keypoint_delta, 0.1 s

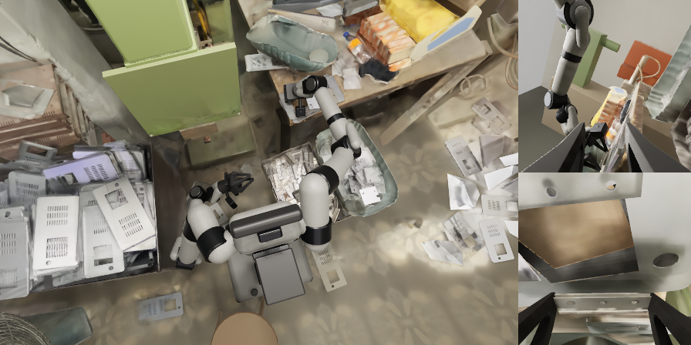R 161 1257 735, -4 91 41, -99 0 -11, 70. L -41 1232 330, 92 -32 23, 38 88 -28, 30. Camera 1302, 0 96 28, 100 0 0

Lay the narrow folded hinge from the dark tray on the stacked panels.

R497506504455501496535499506 L500500500502504499499496501
